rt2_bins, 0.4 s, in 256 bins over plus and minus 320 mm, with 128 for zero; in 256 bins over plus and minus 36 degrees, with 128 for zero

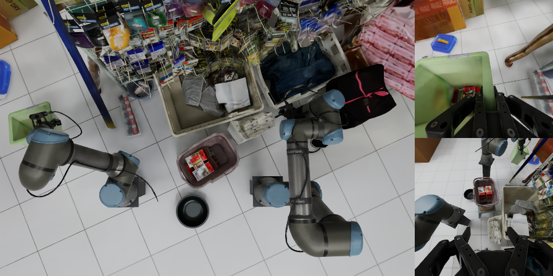R 308 -386 704, -22 48 -85, 92 39 -2, 88. L 389 800 349, 42 18 -89, 26 -96 -7, 23. Camera 129 -59 2106, 9 0 -100, 0 -100 0

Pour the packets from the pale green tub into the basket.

0 128 128 128 128 128 128 0 111 101 151 125 144 96 255
